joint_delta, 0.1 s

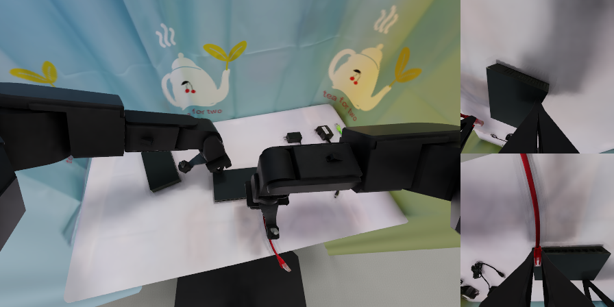R joints -50 18 93 -109 42 90 2, 371 -58 54, 4 -2 -100, -4 100 -2, 11. L joints 62 -25 -107 82 -103 3 57, 478 70 36, -15 -14 -98, 89 41 -20, 0. Torso joints 44. Base. Camera 219 28 588, 51 1 -86, -1 -100 -2

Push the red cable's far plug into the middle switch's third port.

R520449515513368500657489 L489504495492498496497500
